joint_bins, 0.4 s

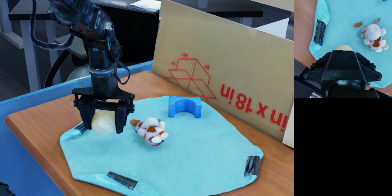R joints 31 8 32 0 48 -10, 240 144 47, 4 1 -100, 66 -75 2, 41. Camera -37 -358 398, 51 72 -48, 81 -58 0

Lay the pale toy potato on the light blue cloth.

125 132 138 128 114 125 0
